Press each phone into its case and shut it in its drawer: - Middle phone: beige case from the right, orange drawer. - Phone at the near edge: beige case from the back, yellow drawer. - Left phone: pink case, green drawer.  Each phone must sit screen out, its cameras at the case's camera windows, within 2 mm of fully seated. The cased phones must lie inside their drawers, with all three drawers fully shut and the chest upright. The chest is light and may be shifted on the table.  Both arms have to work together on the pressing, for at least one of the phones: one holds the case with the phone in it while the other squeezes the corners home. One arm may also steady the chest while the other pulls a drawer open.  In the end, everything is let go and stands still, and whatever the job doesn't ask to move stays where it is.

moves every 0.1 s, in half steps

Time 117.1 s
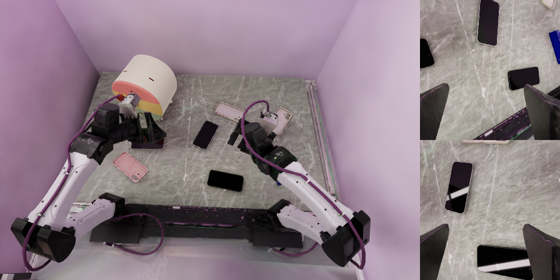C562 R531697365495559581590538478090 L451684361556555561582452468089

R492514532500474492500 L478526497490482507500
R482528567499450484500 L456552494481464511500
R480548603499428474500 L433580488469446518500
R473554626498414470500 L419590484465436522500
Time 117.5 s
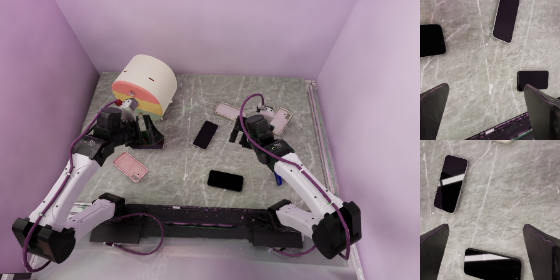C562 R532703371489563577594532487090 L447690361547562563587454481089

R463546632502402472500 L413592485463430524500
R458522643511396477500 L409594485463426524500
R458504649517394481500 L407596483463426524500
R462512646515396479500 L407600483461424526500
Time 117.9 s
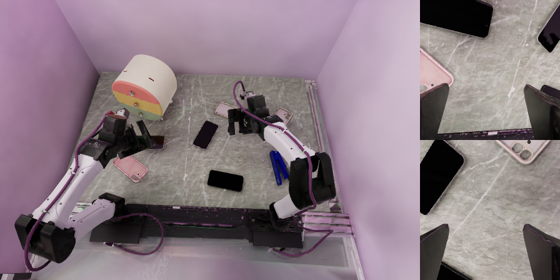C562 R527719390468575558594518529090 L433706357516579559591465522089

R468524640511396475500 L407600481461424526500
R475536628505398474500 L403600483461424528500
R484546613498398472500 L401596481463424528500
R491552599492398470500 L403594481465424528500
